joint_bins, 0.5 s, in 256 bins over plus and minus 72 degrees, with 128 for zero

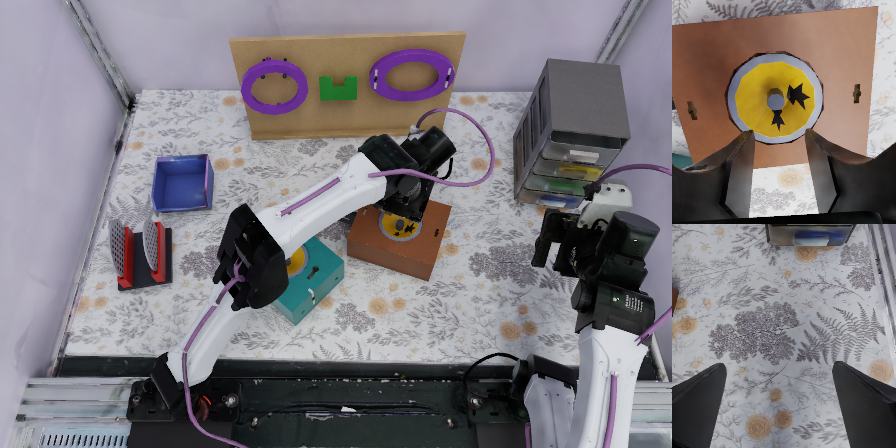R joints -21 38 41 -38 -11 -7, 228 -360 201, 82 -11 -56, -13 -99 -1, 79. L joints -53 134 131 -64 -12 -28, 334 -96 136, 41 -19 -89, -39 -92 1, 39. Camera -173 12 972, 50 2 -87, 1 -100 -2

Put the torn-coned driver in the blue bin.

128 128 128 128 128 128 232 128 128 127 129 128 129 114
